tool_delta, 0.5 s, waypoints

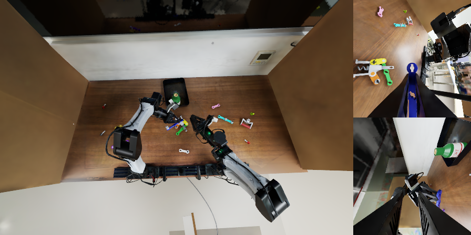R 82 654 254, -64 -1 77, -6 100 -4, 29. L -1 725 264, 84 50 -21, 25 -71 -66, 13. Camera 910, -1 93 37, 100 1 0

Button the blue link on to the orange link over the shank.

R507499530521514513501 L587499485488525456487
